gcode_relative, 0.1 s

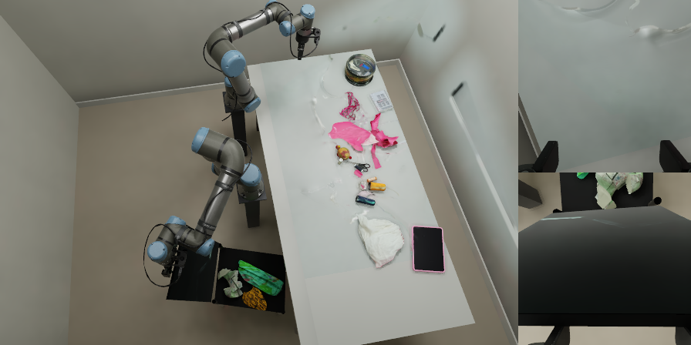R -428 -693 218, -1 0 -100, -30 -95 0, 88. L 406 376 299, -1 0 -100, -28 -96 0, 88. Camera -65 -995 1866, 6 39 -92, 99 -16 0

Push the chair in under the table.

T1 G91 G1 X5.4 Y-4.9 Z0.3 A0.0 B-0.2 C0.3 S87.6
